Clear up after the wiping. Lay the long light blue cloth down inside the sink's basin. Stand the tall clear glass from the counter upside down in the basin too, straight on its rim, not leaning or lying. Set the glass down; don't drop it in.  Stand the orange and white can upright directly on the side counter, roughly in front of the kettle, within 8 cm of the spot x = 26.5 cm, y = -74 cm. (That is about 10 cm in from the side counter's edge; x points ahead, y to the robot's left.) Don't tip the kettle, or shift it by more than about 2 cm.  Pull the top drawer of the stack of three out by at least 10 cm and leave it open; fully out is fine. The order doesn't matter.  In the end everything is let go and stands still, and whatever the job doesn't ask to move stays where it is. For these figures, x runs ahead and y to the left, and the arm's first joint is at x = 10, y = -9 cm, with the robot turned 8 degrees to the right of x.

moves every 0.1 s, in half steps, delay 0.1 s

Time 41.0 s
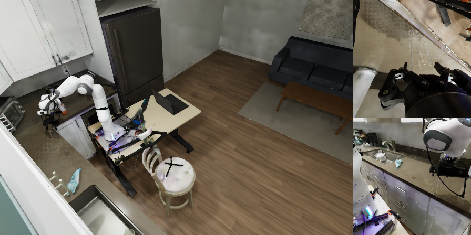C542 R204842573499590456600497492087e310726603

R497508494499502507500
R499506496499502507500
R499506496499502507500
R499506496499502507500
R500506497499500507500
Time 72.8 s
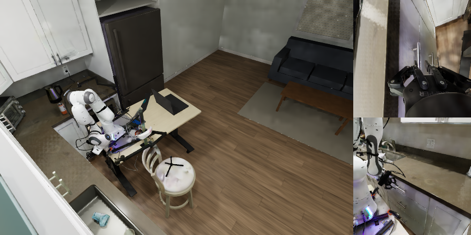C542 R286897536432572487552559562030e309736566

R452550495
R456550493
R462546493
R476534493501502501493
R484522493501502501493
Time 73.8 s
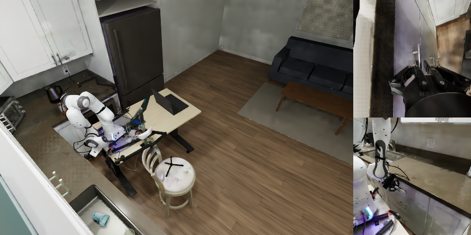C542 R279904536433573488552558562023e300742560

R497504497
hold
hold
R501498499500500500477
R501498499500500500477
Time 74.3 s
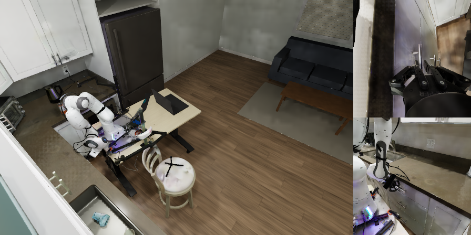C542 R278905535432573488552559562021e299743560

R500498500500500500481
R503498503501500499487
R503498503501500499487
R503498503501500499487
hold
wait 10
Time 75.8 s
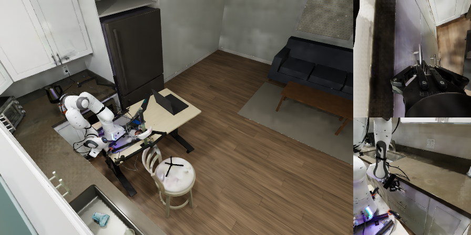C542 R278905535432573488552559562013e299743560

hold
R510498510
R517498520
R530500532501498499490
R538500544504500499490
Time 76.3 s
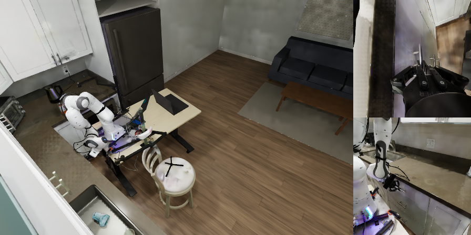C542 R278905536433573489553558562013e299743560

R547500555508500494490
R553500561511500491490
R555500563514500489490
R555500563516500487490
R554500562518500487490
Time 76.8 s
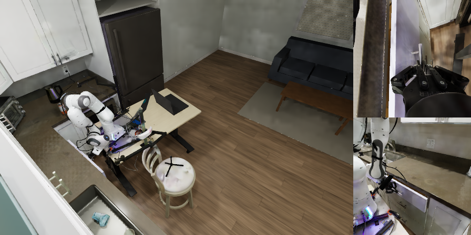C542 R286905545436577494556551565013e301741561

R550500558517498489490
R537500542513498490490
R531500537510498493490
R527500530507498496490
R524500527506498497490
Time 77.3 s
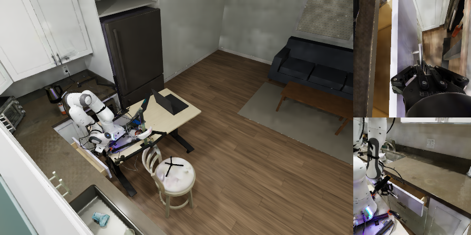C542 R293905554441581501559542569013e304739563

R521500524
R523500525
R526500528
R527500530
R526500528
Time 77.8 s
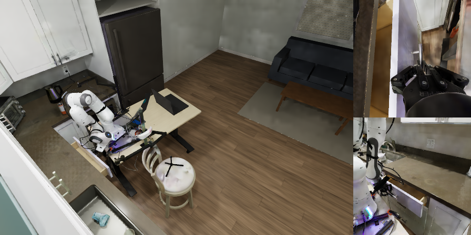C542 R294905556442581501558541570013e304739564

R527500530
R527500530
R526500525
R521500521
R517500517
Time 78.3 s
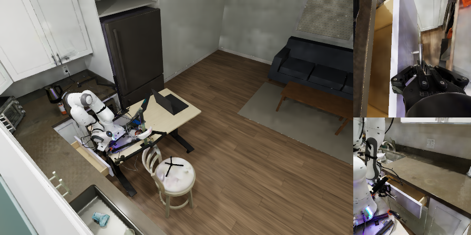C542 R296905558442581501558540571013e305738563

R514500514
R513502513
R513502513
R513502513e516498496
R513502513e516498496
R513502513
R510500507503504497514
R507500504503504497513
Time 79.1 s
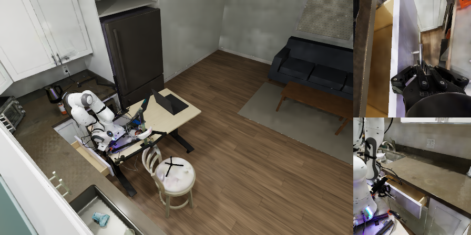C542 R297905559442581501558540571013e307738563

R516490501504504499513
R524484498507504501500
R538466490511504506500
R548446477516504510500
R558422456518502507500
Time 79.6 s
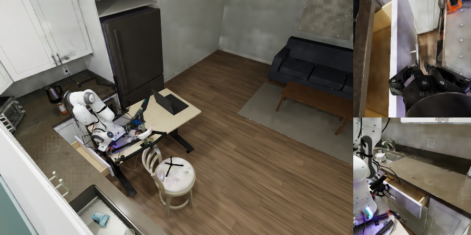C542 R301902560442581509562536570026e312736566

R556402435518498504500
R545386412516494501540
R534374401511492497540
R518378402504490493540
R508386409497488492540
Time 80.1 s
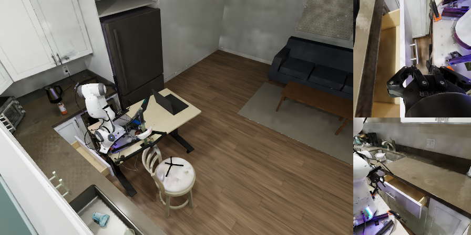C542 R314886549446581522565524572044e331728583

R498402425496490493539
R496418442497492492529
R494440460500494494519
R496456476503496494509
R497472492507498499500
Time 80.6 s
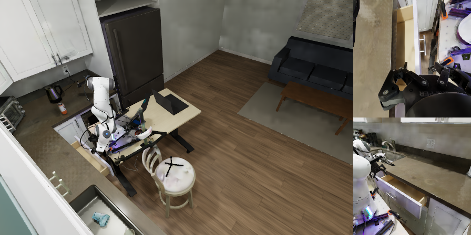C542 R315871536451586515563523574087e342726604

R497484500508500500500
R499490504508500503500
R499492507508502503500
R499492507508502503500
R499492507508502503500
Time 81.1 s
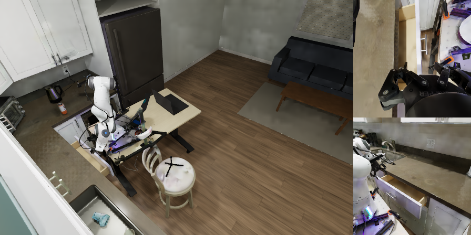C542 R315870534452587514562523575087e343726606

R497494506508502503500
R499496504507502501500
hold
R501504501
R501506501
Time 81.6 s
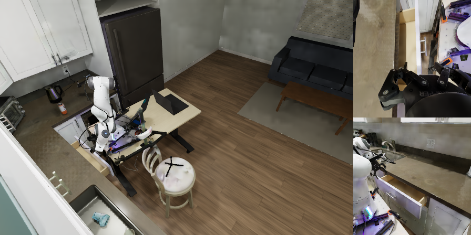C542 R315868535451585517563521575087e342726606

R501504501
hold
hold
hold
hold
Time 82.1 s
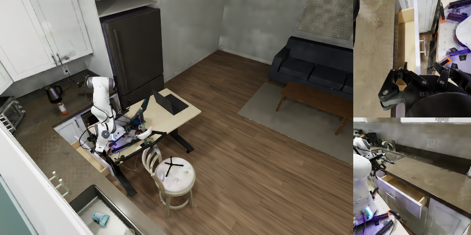C542 R315869535451586518563520575087e341726605

hold
hold
hold
hold
hold
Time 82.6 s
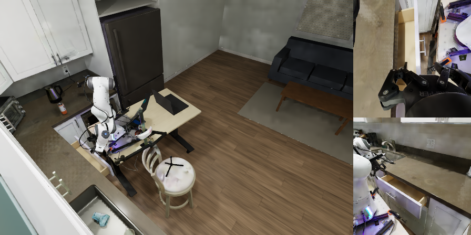C542 R315869535451586518563520575087e341726605

hold
hold
hold
hold
hold
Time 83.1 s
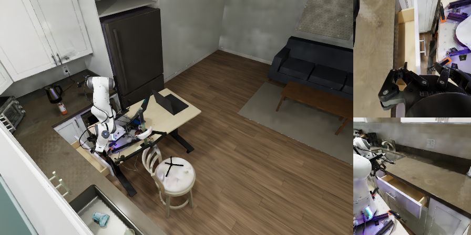C542 R315869535451586518563520575087e341726605

done
